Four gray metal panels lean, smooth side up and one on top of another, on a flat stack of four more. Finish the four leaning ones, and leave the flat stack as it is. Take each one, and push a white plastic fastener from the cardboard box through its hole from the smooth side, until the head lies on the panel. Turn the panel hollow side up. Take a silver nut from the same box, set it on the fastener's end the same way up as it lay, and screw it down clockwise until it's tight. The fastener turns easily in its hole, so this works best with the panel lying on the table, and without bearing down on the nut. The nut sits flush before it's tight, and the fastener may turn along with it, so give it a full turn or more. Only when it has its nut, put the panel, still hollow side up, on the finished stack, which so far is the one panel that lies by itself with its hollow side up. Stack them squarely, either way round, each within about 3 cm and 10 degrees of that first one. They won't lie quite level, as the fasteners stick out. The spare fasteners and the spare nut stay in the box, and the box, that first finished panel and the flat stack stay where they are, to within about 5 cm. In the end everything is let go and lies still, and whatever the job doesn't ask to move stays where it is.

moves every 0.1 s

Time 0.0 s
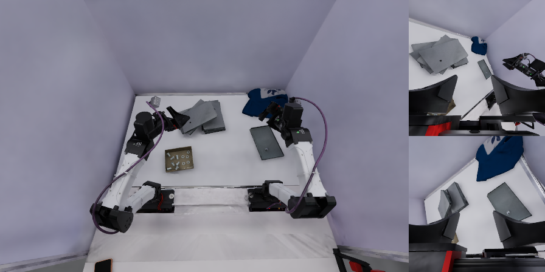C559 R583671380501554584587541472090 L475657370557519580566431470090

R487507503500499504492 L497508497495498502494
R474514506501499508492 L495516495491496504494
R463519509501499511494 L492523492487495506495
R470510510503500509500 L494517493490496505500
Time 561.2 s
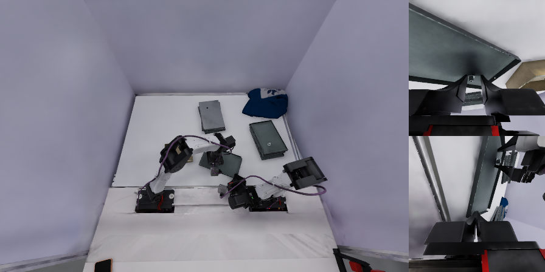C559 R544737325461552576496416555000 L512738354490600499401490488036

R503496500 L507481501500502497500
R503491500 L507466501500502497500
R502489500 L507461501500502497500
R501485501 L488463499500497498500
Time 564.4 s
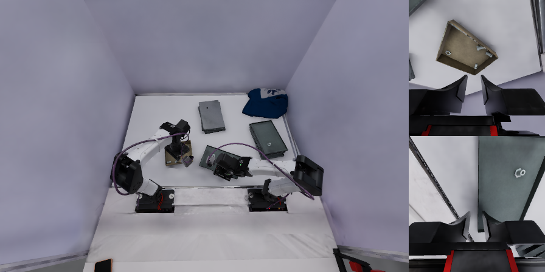C559 R526735326459589518531495595032 L458713351499600499433499425037

R473485519500502511500
R473486519501502511500
R474485519502502511500
R475483520505501510500
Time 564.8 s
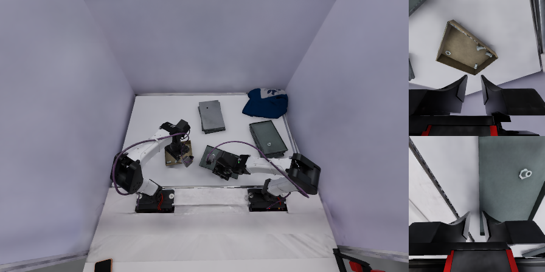C559 R525736326457590512534503594032 L458713351499600499433499425037

R477481520507501509500
R478480521508500508500
R480481521509500507500
R481481521509500507500
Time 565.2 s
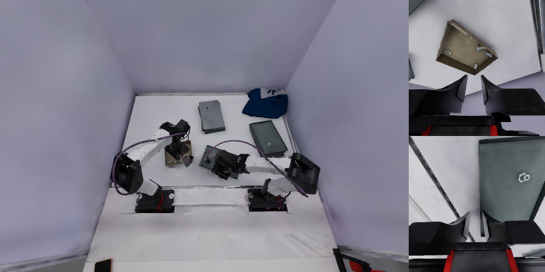C559 R522735327454588512535505594032 L458713351499600499434499425037

R484484518508500506500
R491491514507500503500
R497496508505499501500
R500499505504499500500
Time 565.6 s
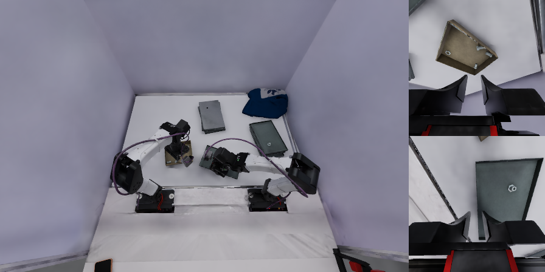C559 R518732330450585517535502594032 L458713351499600499434499425037

R501500503
R502500501
hold
R502501499
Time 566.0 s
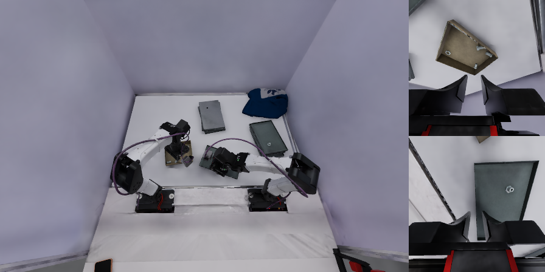C559 R518731331450585518534500594032 L458713351499600499434498425037

R502501499
R502501498
R502501498
R502501498
R502501498
R502501498
R502501498
R502502498
R502502498
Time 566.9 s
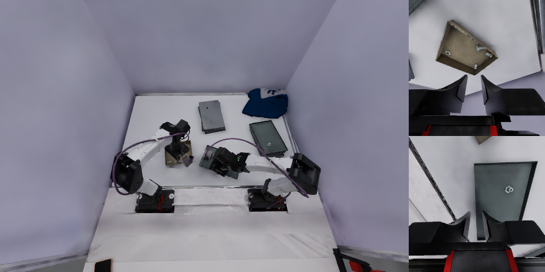C559 R518731331450584518534500594032 L458713351499600499434498425037

R502502498
R501502499
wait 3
R500505499498500498500
R500509498497500496500
R500513498497500495500
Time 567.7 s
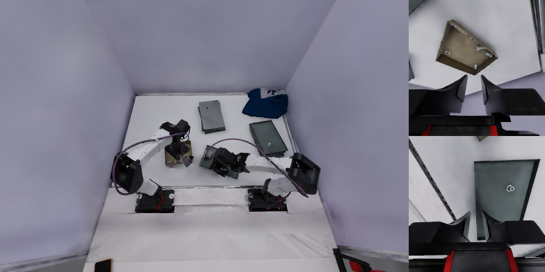C559 R519732330451585518534500594032 L458713351499600499434498425037

R500516499496500493500
R498515500496500494500
R496514501496500494500
R494506502498500497500
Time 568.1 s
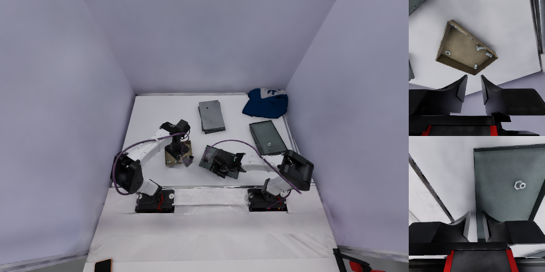C559 R521738329458590514534501594032 L458713351499600499434498425037

R493501503
R493499503
R493499503
R493499503
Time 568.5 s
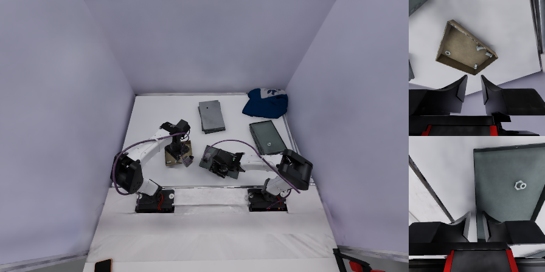C559 R521738329458590514534501594032 L458713351499600499434498425037

R493499503500500500482
R493499503500500500482
R493499502500500500487
R494499501
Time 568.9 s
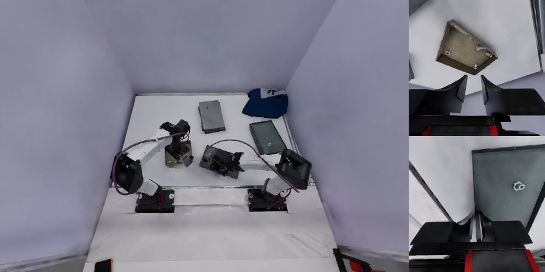C559 R520739330459590514534500594015 L458713351499600499434498425037

R494498501
R495498501
R496498501500500502485
R497499500500500502485
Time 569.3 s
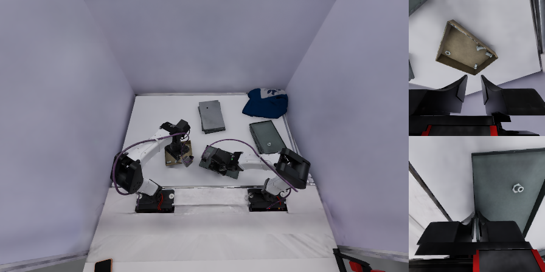C559 R519738331459590514534501594005 L458713351499600499434498425037

R499499499499500501492
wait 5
R500498500
R500497500
R500487499
R500478499
